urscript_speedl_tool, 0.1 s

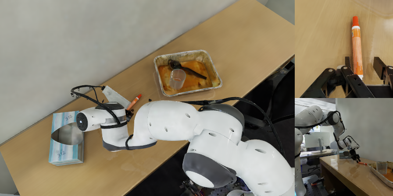R -90 952 435, 42 75 51, 78 -1 -63, 47. Camera 974, 1 89 46, 100 -1 0

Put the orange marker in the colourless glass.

speedl(in_tool([0.000, 0.000, 0.000, -0.02, -0.01, 0.04]), a=5)
rq_move(235)
